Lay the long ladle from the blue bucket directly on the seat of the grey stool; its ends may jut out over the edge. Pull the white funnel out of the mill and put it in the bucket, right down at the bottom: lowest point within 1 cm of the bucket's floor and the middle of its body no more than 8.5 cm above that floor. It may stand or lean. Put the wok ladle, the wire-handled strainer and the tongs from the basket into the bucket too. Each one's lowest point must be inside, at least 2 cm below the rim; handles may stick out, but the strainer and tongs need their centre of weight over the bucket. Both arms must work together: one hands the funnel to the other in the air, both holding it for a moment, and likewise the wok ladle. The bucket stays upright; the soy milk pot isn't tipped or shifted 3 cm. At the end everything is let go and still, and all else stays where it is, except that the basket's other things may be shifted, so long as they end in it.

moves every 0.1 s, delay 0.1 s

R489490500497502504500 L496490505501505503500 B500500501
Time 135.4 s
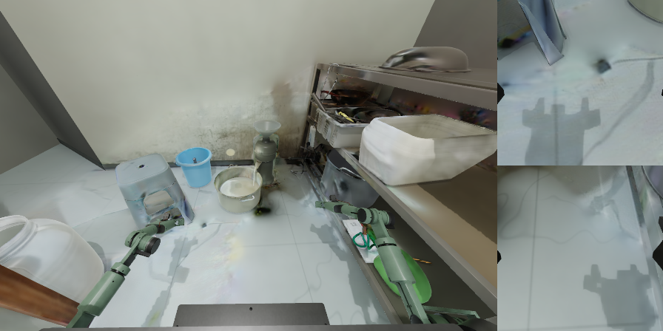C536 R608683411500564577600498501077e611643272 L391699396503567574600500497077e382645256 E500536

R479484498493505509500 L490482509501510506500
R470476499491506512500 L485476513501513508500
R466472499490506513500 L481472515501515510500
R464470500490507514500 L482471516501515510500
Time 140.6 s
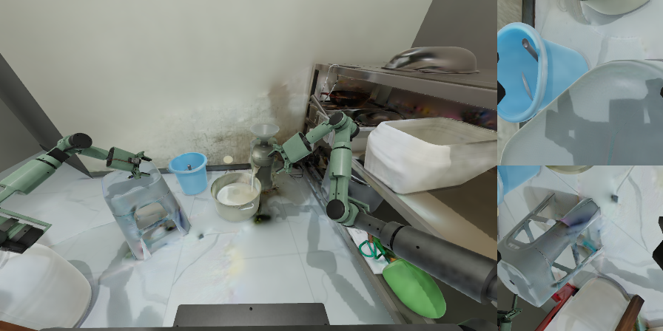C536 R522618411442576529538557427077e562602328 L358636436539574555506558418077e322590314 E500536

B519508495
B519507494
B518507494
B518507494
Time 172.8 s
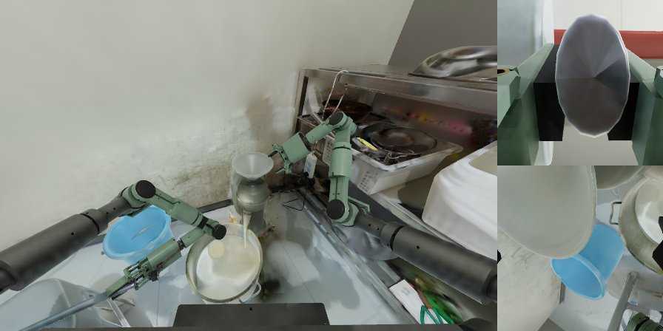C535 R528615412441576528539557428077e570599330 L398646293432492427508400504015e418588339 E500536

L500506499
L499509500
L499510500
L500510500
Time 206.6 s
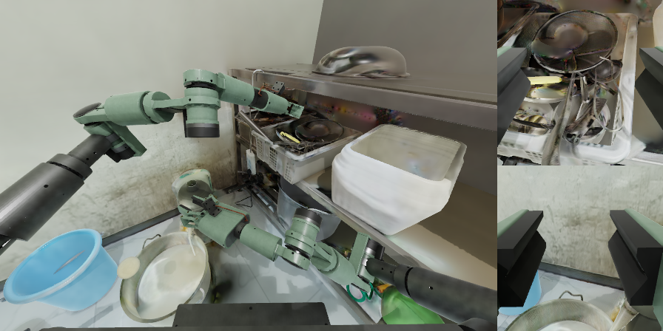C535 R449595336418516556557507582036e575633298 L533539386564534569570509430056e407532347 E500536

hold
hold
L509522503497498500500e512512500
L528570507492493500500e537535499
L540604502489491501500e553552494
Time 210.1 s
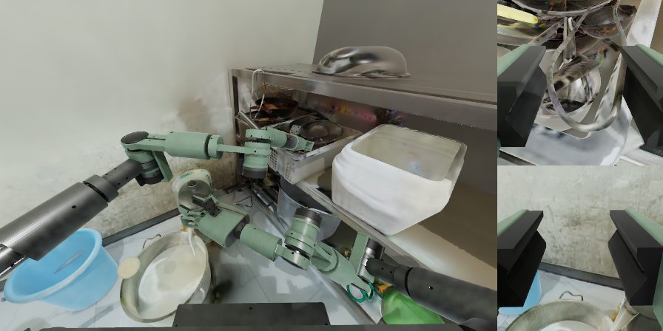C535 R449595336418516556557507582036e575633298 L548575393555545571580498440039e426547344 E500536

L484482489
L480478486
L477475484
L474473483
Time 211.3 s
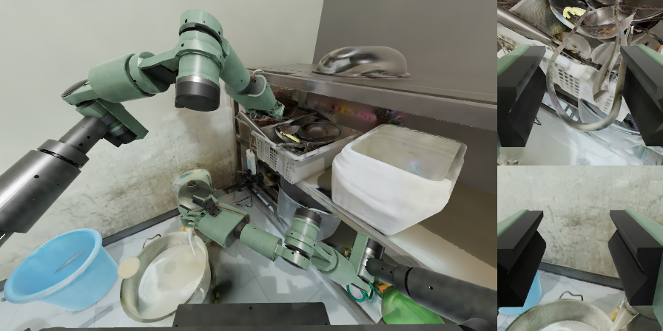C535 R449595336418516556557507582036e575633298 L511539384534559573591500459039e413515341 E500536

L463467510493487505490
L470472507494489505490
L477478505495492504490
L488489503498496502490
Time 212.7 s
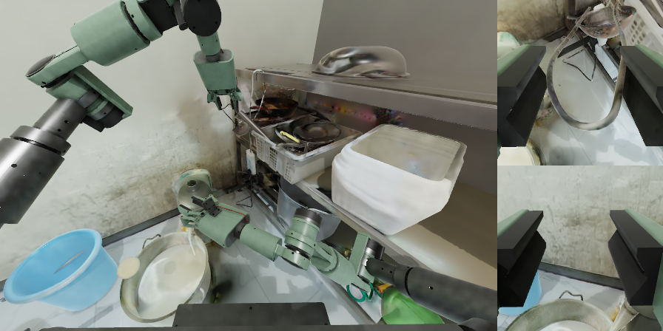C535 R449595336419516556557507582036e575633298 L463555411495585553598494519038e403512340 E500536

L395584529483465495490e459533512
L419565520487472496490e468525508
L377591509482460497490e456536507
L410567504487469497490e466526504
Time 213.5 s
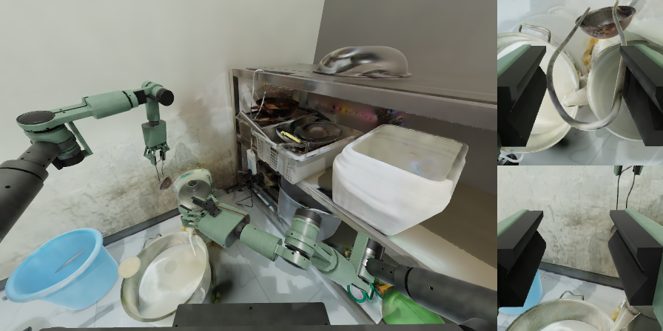C535 R450595336419516556558507581036e575633298 L375618414476597496528511595038e369538345 E500536

L379559446491460506490e457530487
L415540460494470504490e469521490
L395540440494466508490e463524484
L370542417495454512490e452527476
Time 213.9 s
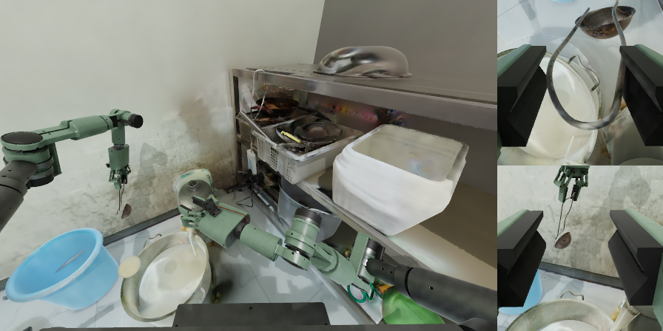C535 R450595336419516556558507581036e575633298 L332638394476594474477520595038e354548340 E500536

L416523444496473508490e471517484
L444511458498482506490e481511488
L452509462499483506490e483509489
L475504480499492504490e492505494
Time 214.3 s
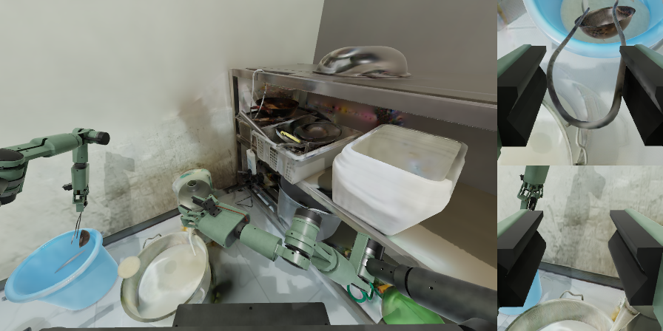C535 R450595336419516556557507581036e575633298 L296645370477589460440519578038e343554334 E500536

L496501497
hold
hold
hold
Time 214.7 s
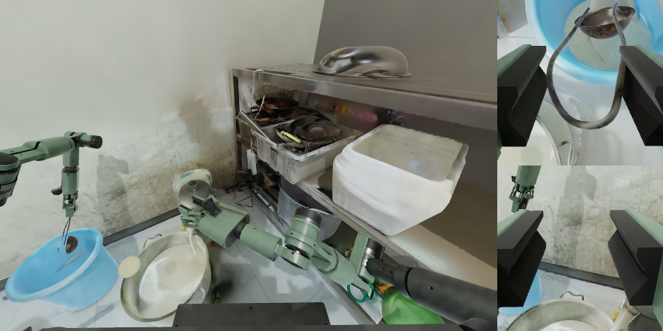C535 R449595336419516556557507582036e575633298 L296646369477589460439519577038e340556332 E500536

hold
L499506500e501504500
L495522501502501500490e498512498
L491543502504503500490e493520493
L487561500506504500490e491529489
L484573496507504500490e488535484
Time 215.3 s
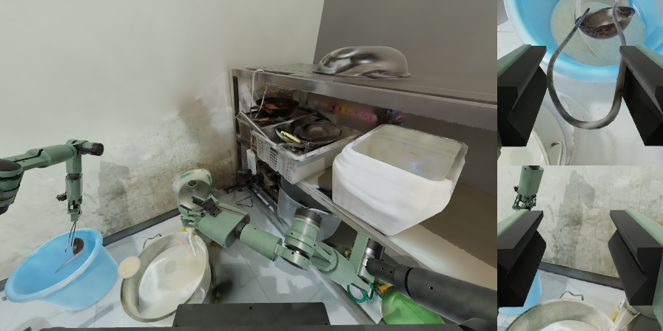C535 R449595336419516556557507582036e575633298 L293662371475591467442513580038e338564329 E500536

L482580491508504499490e489540481
L481582486509503499490e487540476
L480577481509503500490e486538473
L480570477508502500490e486534471
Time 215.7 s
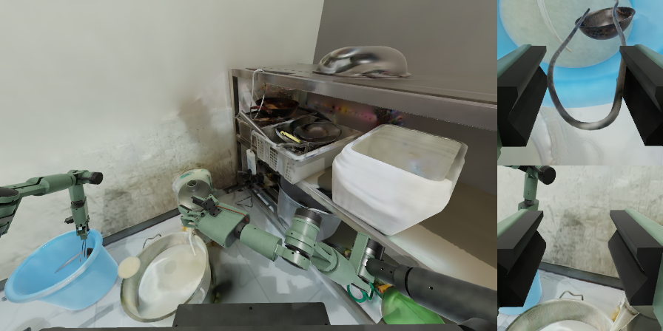C535 R449595336419516556557507582036e575633298 L285696367475595482446502584038e332578320 E500536

L481561474508501500490e488530472
L484548476507501500490e487522473
L487533480505501500490e491516479
L492520486e495510487
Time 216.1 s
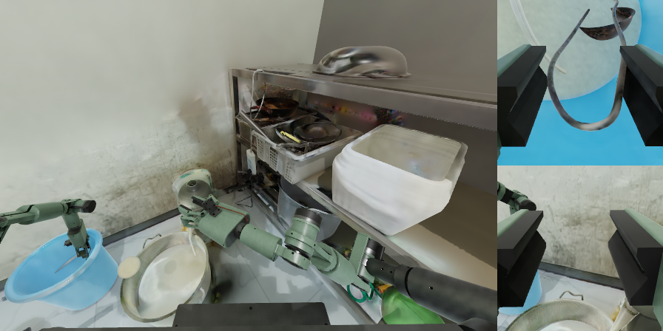C535 R449595336419516556557507582036e575633298 L278717358475597492447493585038e328589311 E500536

L496507494e498504495
hold
hold
hold
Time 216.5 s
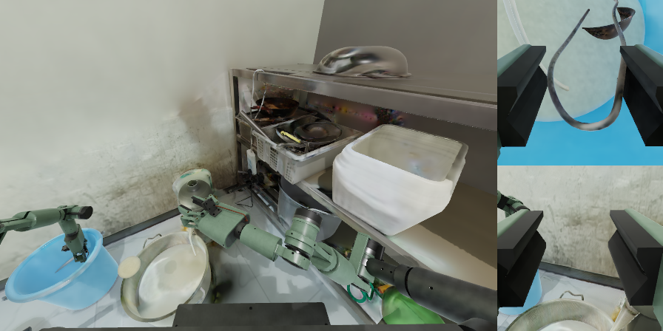C535 R449595336419516556557507582036e575633298 L277719356475597493447493585038e327591308 E500536

hold
L500500500501499500514
L501500500501500500513
L500500499500500500512
L499500500500500500507
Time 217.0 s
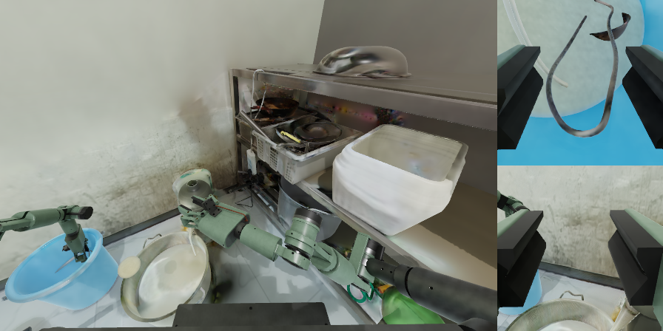C535 R449595336419516556557507582036e575633298 L277719357475597493447492585049e327590308 E500536

hold
hold
hold
L501484500
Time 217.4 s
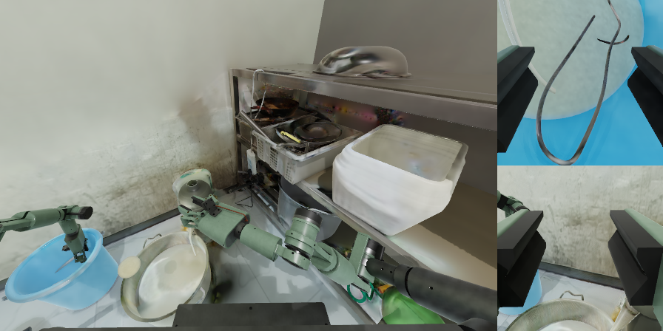C535 R449595336419516556557507582036e575633298 L278719357475597493448493585049e325587307 E500536

L503467500
L501453501
L502447502
L503445502
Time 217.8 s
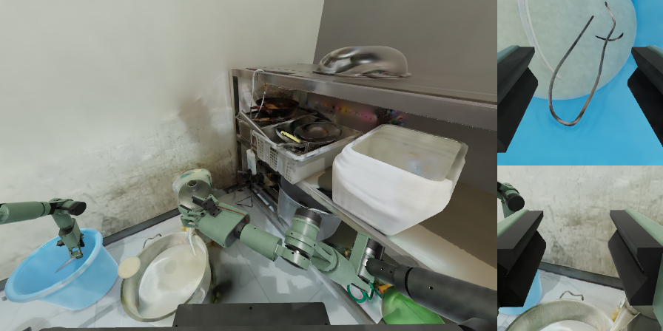C535 R449595336419516556557507582036e575633298 L280702357476597493447493585049e316573303 E500536

L503445502
L505446505
L507447509502501500500
L510449515504503499500
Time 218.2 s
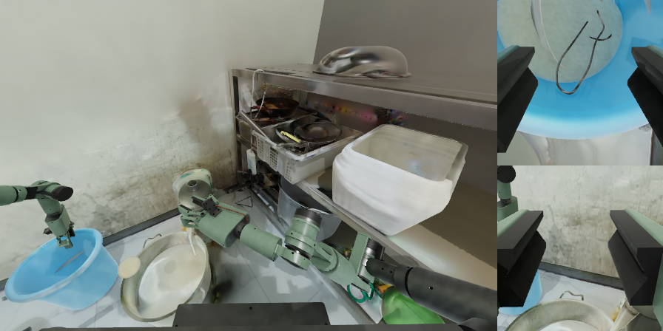C535 R449595336419516556557507582036e575633298 L282679358476597494448492585049e310558298 E500536

L512451520505504498500
L515455526506506497500
L517458530506507497500
L519461534507508497500
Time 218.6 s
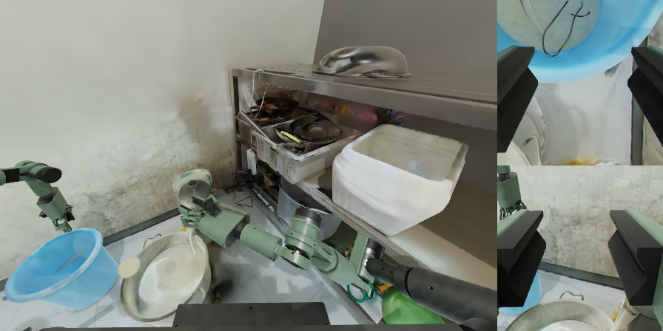C535 R449595336419516556557507582036e575633298 L289659369479598504454487588049e307550294 E500536

L520464536508509496500
L520465536508508496500
L521465537508508496500
L517471531507507496500
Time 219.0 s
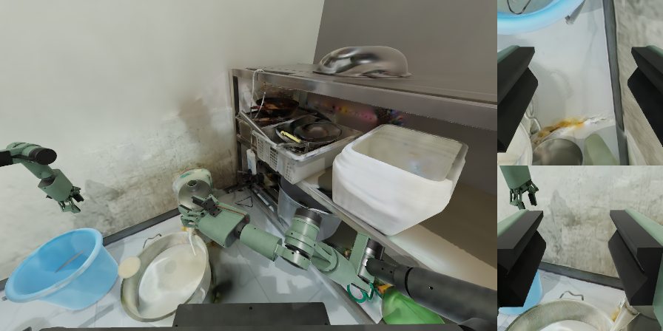C535 R449595336419516556557507582036e575633298 L297644384486597517466479592049e307548294 E500536

L514477524505505497500
L508488512502503499500
L503497503
hold
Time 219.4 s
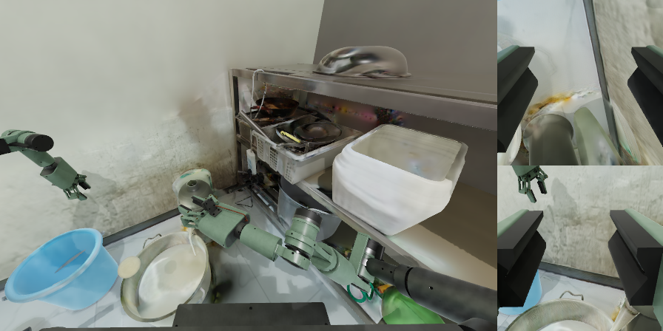C535 R449595336419516556557507582036e575633298 L301637391490597523470475592049e308547296 E500536

hold
L511500509501505501500e502501504
L543497531504518503500e509505517
L589490558507536507500e519508534
L634476577512551512500e532508551
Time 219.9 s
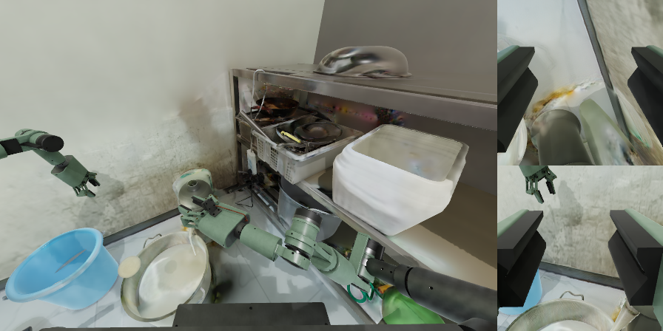C535 R449595336418516556557507582036e575633298 L320636403491595530499470595049e312548302 E500536

L588480548509531507500e521504532
L612468544512537509500e528500536
L685438554523562518500e550494555
L629454531516540510500e535494536
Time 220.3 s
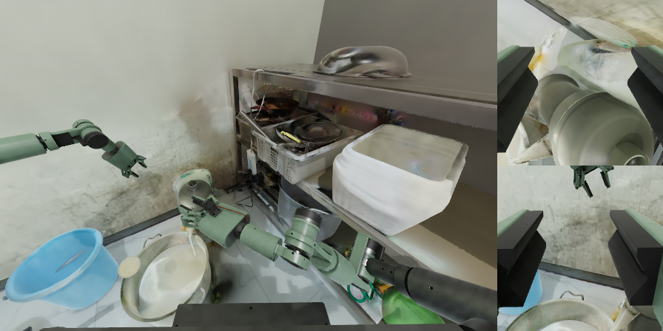C535 R449595336418516556557507582036e575633298 L380619427505585553568458561049e326549319 E500536

L636443510520541512500e540488534
L603457504516532511500e531491525
L638438484522540511500e544483529
L599456485517530510500e533487521
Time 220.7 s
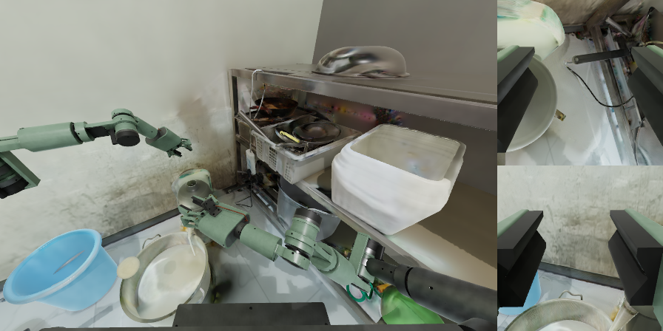C536 R451596336418516554556507583036e578634301 L431599428524570567593464505049e345545332 E500536

L625442460522537511500e543480522
L588459468517527510500e532485516
L604450444521532508500e539479514
L624443417530542513500e551472515
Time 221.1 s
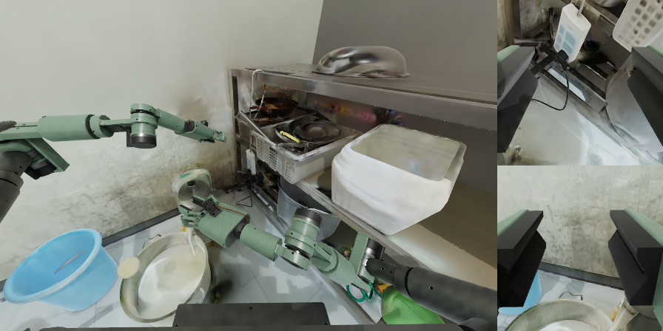C536 R450598335418516555556507582036e577637299 L475582410547556568587484453049e359540339 E500536

L578463443518526507500e533482509
L548478455513517505500e524487504
L542482457513516505500e521488503
L522490477506509502500e510493501
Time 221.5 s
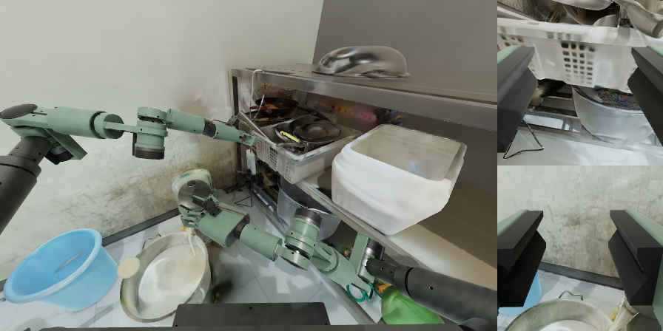C535 R449595336419516556557507582036e575633298 L506564385567545559563508423049e370530344 E500536

L503498497
hold
hold
hold
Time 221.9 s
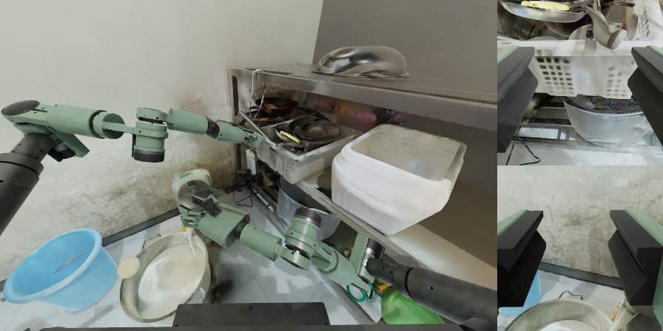C535 R449595336419516556557507582036e575633298 L506564384567544559562509422049e375528344 E500536

L505505501505501505500e509498502
L517515505518505516500e531491504
L531522507531510527500e554485504
L538521506537512533500e566482501
L535513502536511530500e562483497
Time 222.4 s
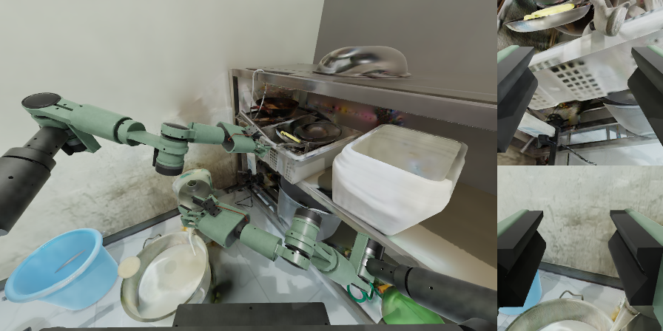C535 R449595336419516556557507582036e575633298 L517572388559541569540560430049e389524345 E500536

L524505499524507519500e540490496
L510502499509503507500e517496498
L502500499
L500500500
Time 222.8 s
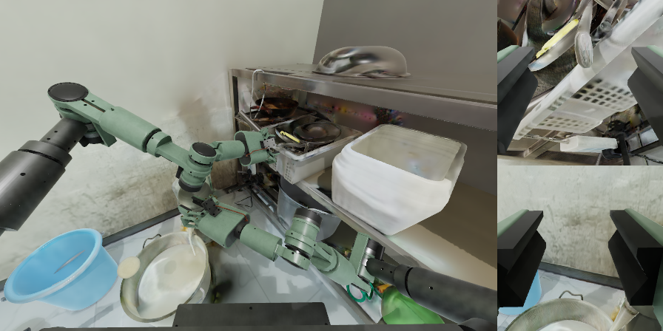C535 R449595336419516556557507582036e575633298 L523573387558536573523579443049e402521344 E500536

hold
hold
L504501503499499499489
L507503506498498498489
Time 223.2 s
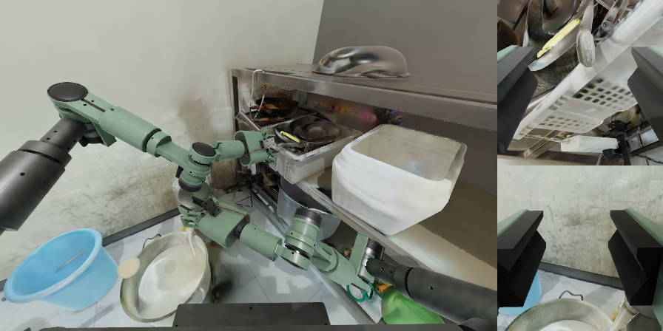C535 R449595336419516556557507582036e575633298 L523573388558535574524579443047e403521344 E500536

L508505507497498497480
L508505507497498497489
L508505508498499499491
L508505509
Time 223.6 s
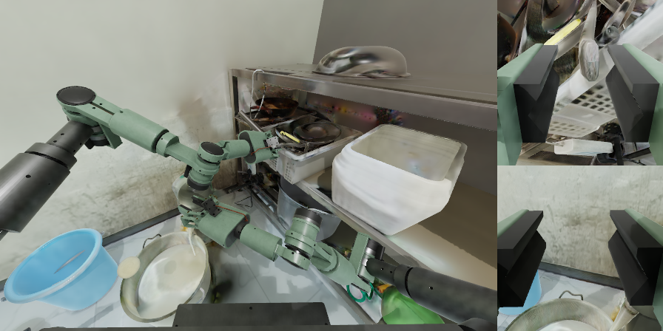C535 R449595336419516556557507582036e575633298 L527575391557536574529576441025e406523345 E500536

L507505508
L506504507
L506504508
L506504508
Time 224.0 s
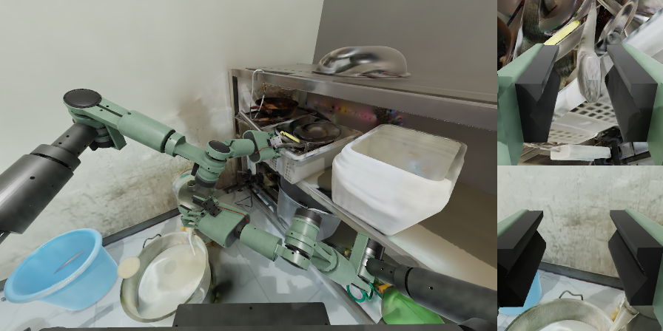C535 R449595336419516556557507582036e575633298 L530576395557536574529575441025e408524345 E500536

L505504507
L505504507
L503503504500500499475
L501501501500500499475
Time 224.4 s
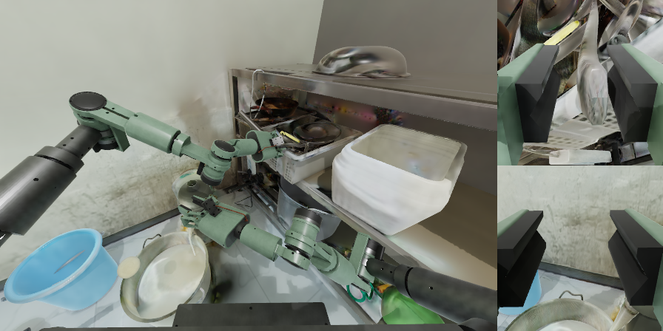C535 R449595336419516556557507582036e575633298 L532578398557536574529575441014e409526345 E500536

L500501500500500500486
L500500500500500500489
L500500500500500500489
L500500500500500500489
L503490503498500502490
